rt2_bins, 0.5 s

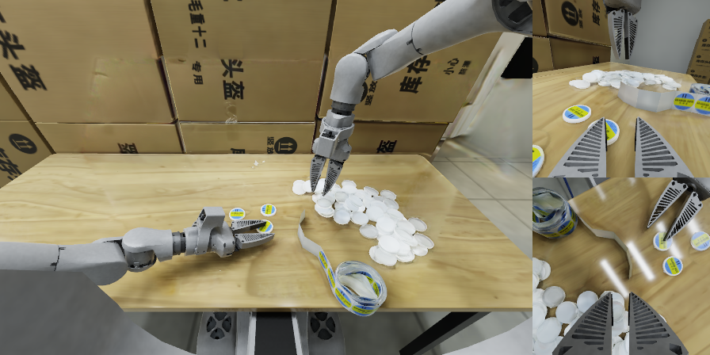R 271 -146 121, -13 10 -99, 50 87 2, 27. L 188 23 25, 39 -87 -29, -90 -43 9, 48. Base. Camera -235 23 564, 79 0 -62, 0 -100 1

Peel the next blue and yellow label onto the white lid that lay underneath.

0 128 128 128 128 128 128 196 124 137 145 130 124 114 154 128 128 128
